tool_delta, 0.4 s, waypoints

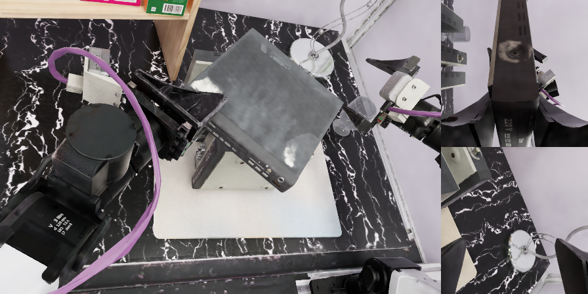R 390 419 402, -70 24 68, 33 -73 60, 87. L 101 378 268, 56 5 83, 6 -100 2, 33. Camera 697, 26 85 46, 96 -29 0

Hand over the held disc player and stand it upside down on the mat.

R568499500483522428501 L520503514496514496467
